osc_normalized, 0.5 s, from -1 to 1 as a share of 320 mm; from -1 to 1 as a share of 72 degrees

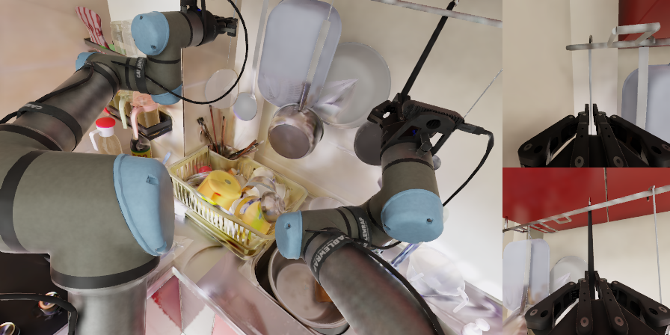R 493 -426 595, 89 -38 25, -39 -92 -1, 14. L 839 -60 639, 81 -59 3, -59 -81 -1, 11. Camera 16 -24 772, 76 -16 -62, -9 -98 15

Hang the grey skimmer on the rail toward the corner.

[0.022, -0.020, -0.053, -0.017, -0.021, 0.000, 0.99, 0.003, -0.003, -0.004, -0.004, -0.002, 0.000, 1.00]
